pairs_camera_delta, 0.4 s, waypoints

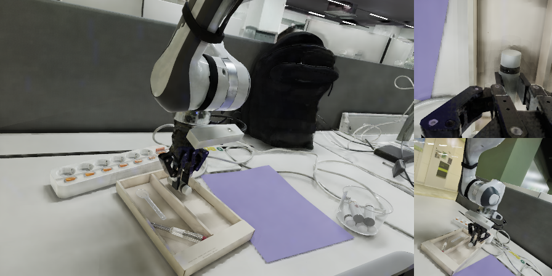R -66 111 645, -17 92 36, -75 11 -65, 23. Camera 382, 17 -91 -37

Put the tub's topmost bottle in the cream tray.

position x=-1 y=+0 z=+1 rotation rx=+0.5 ry=+0.1 rz=-0.4 grip=+14
